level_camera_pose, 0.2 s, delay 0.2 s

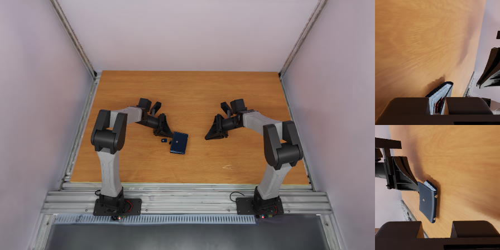R 102 874 437, -84 55 2, 55 84 -4, 7. L -71 920 467, 86 50 -6, 50 -87 -1, 0. Camera 947, 1 86 50, 100 -1 0
R525719359416555502555584496007 L482730367586550494550413499000

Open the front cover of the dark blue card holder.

R525719359416555502555584496009 L487724366586551496551414499000
